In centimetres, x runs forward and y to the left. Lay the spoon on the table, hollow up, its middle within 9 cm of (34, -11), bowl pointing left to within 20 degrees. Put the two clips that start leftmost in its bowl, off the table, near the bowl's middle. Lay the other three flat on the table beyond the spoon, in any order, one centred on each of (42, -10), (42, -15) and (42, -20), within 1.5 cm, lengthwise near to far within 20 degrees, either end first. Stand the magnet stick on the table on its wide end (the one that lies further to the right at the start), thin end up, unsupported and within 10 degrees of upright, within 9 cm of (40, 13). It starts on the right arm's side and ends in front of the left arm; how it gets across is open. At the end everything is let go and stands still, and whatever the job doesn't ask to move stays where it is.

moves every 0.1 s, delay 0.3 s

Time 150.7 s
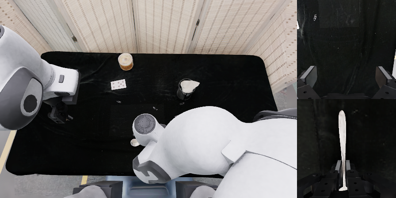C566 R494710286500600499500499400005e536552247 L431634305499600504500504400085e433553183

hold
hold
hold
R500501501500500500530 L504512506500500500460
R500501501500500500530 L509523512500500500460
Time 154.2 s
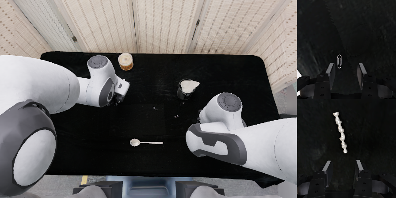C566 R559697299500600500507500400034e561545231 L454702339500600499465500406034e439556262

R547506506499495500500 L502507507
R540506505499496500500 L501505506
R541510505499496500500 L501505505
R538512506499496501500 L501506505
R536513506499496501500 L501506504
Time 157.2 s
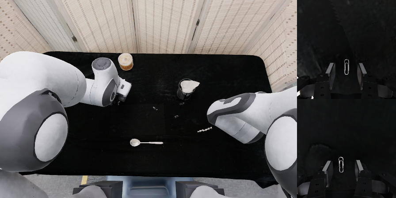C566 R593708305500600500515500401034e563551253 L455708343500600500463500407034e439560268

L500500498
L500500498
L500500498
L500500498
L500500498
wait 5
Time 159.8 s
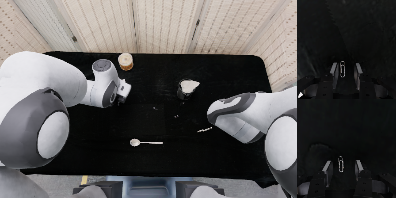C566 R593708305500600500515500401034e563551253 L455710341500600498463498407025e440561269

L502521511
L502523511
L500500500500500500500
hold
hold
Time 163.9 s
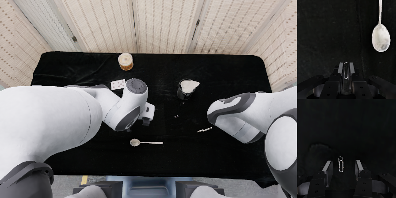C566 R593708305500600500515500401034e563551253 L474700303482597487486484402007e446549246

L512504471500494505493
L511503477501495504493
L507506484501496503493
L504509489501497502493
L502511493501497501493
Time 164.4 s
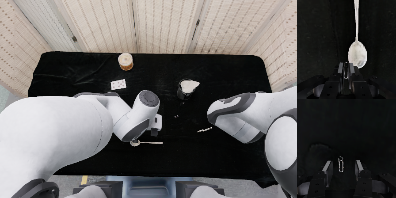C566 R593708305500600500515500401034e563551253 L479702292477596484493482402007e448549245

L502512494
L504514495
L505515496
L506515496
L506514497
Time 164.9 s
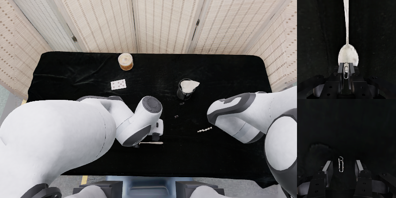C566 R593708305500600500515500401034e563551253 L479703288475595484495482402007e449549244

L507511498
L507509499
L507507500
L507506500
L507506500
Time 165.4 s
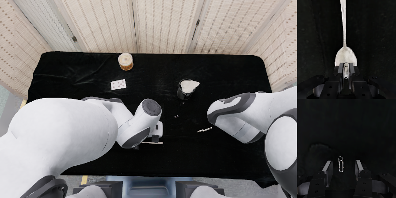C566 R593708305500600500515500401034e563551253 L479706286475595484495482402007e450550246

L507506500
L505506500
L503504500
L501503502
L500501503
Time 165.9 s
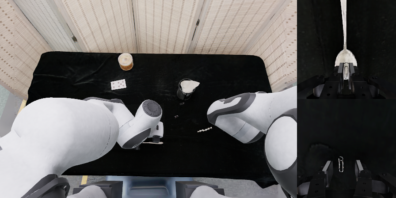C566 R593708305500600500515500401034e563551253 L480707286475596484496483402007e450550247

L500499503
L501499503
L502499502
hold
hold
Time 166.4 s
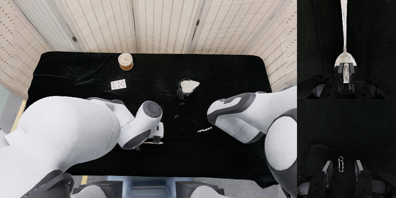C566 R593708305500600500515500401034e563551253 L480708286476596484497483402007e451551248

hold
hold
hold
L499499499499500500514
L499499500499500500511
L499499500500500500511
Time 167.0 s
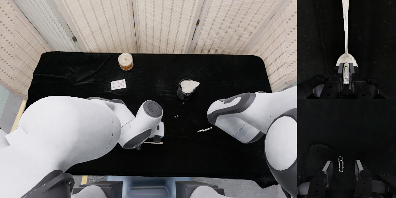C566 R593708305500600500515500401034e563551253 L481708286476596484497483401007e451551248

hold
hold
hold
hold
hold
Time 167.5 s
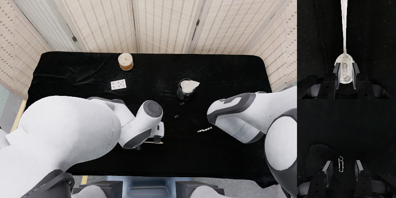C566 R593708305500600500515500401034e563551253 L481708286476596484497483401018e451551248

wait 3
L504489505500500500516
L509478511500500500516
L517474522500504497515
L524472531501509493500
L527473535501512490500
L520480524500509492500
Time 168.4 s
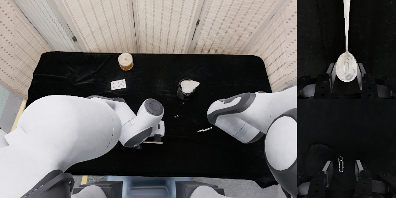C566 R593708305500600500515500401034e563551253 L481706288475595484497483402033e451551248

L519485524500509493500
L521490527501510492500
L525492533501512491500
L522496526500509492500
L524502529501510491500
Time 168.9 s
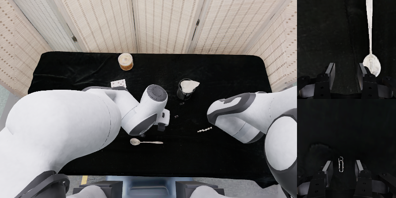C566 R593708305500600500515500401034e563551253 L488700300480597489485486402034e450551247

L527507532501511490500
L531509537501513489500
L526509529501510491500
L526513530501510491500
L526515529501510492500
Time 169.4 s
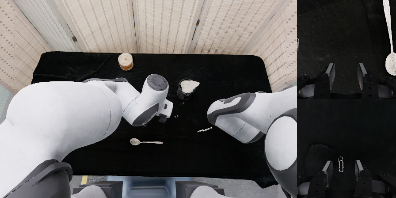C566 R593708305500600500515500401034e563551253 L494696313487599495469491405034e450552250

L526516528502510492500
L524516526502509492500
L521513521501507493500
L516514515501505495500
L513514510500503496500
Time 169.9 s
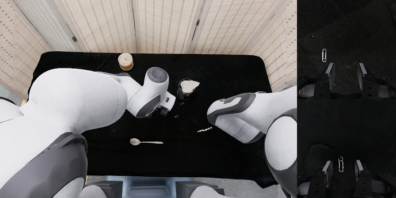C566 R593708305500600500515500401034e563551253 L501700324495600499457496410034e453556258

L511514507500502496500
L509513506501502497500
L508512506501501497500
L508511506501501497500
L507511507
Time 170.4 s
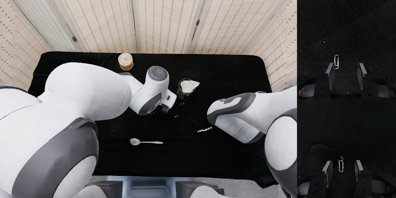C566 R593708305500600500515500401034e563551253 L504704328497600499453498412034e454560263

L507509507
L506507506
L505505506
L504503506
L504502505
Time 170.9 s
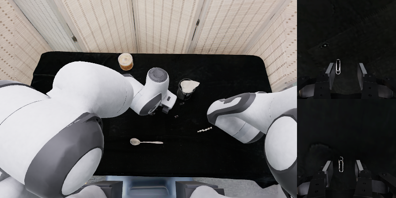C566 R593708305500600500515500401034e563551253 L505707328498600499453498412034e455562266

L504502505
L503502504
L501502503
L500501502
hold
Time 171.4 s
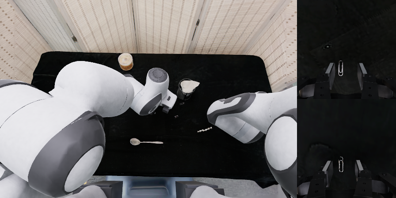C566 R593708305500600500515500401034e563551253 L506708329499600499453499412034e456563267

hold
hold
hold
hold
L501501501500501501491
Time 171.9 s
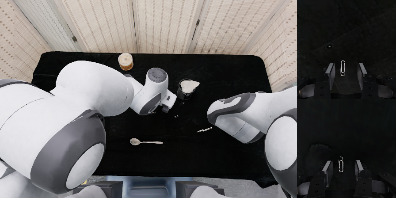C566 R593708305500600500515500401034e563551253 L506709330500600500452500412034e456563268

L502503504500501501491
L502504505500501500491
L502506507
L501507508
L501507508
L500507506
L500508504
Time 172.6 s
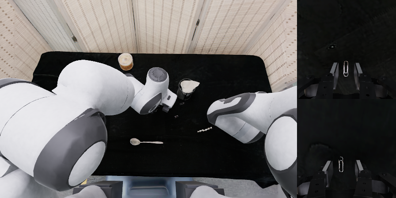C566 R593708305500600500515500401034e563551253 L506709331500600500451500413024e456564268

L500508502
L500508501
L500508501
L500500500
hold
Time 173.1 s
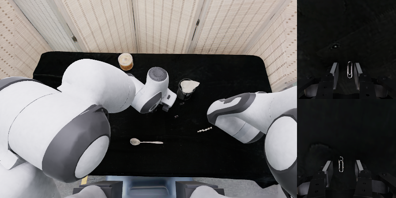C566 R593708305500600500515500401034e563551253 L506711333500600500451500413024e457566270

L500499499
L500498499
L499498498
L499497498
L499496497
L498495497
L498494496
L498493496
L498493496
L498494496500500500476
L498494496500500500476
L498494496500500500477
L498494496500500500492
L498494496500500500493
L498494496500500500493
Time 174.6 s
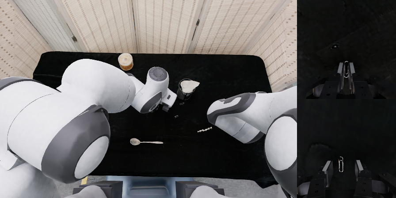C566 R593708305500600500515500401034e563551253 L506711333500600500451500413007e457566270

L498494496500500500493
L498494496
L498494496
L498494496
L497495496
L497496496
L497498496
L499500498
hold
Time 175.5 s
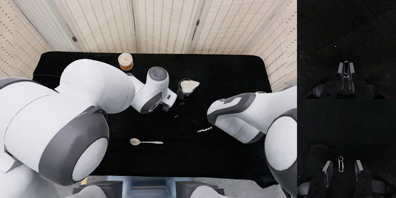C566 R593708305500600500515500401034e563551253 L506710332500600500451500413007e456565269

hold
hold
hold
hold
hold
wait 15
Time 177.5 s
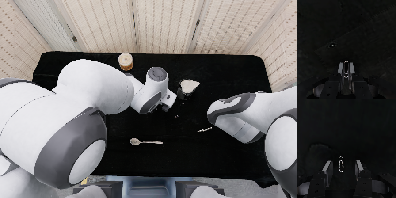C566 R593708305500600500515500401034e563551253 L506709332500600500451500413007e456564269

hold
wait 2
L497486496
L495473492
L488467480499496502493
L480463469498492505493
